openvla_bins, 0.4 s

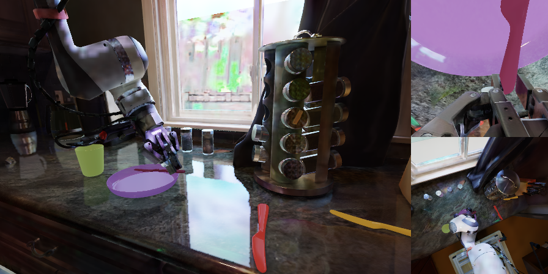R -82 79 567, 51 86 0, 44 -26 86, 19. Camera 252, -3 -97 -23

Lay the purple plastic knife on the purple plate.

128 134 129 128 128 128 0
